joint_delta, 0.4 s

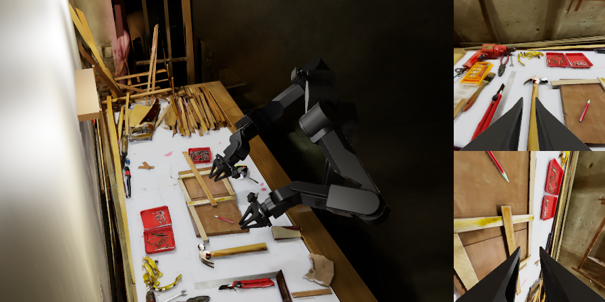R joints -46 -3 70 -88 5 40 67, 409 183 133, 62 37 -70, 60 36 72, 31. L joints -50 -55 17 130 61 47 -12, 252 475 161, 78 36 -50, 42 -91 1, 19. Camera 153 1562 1228, 12 -82 -56, -99 -14 0

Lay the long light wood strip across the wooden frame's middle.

R499504498499496502502502 L500500500500500500500501
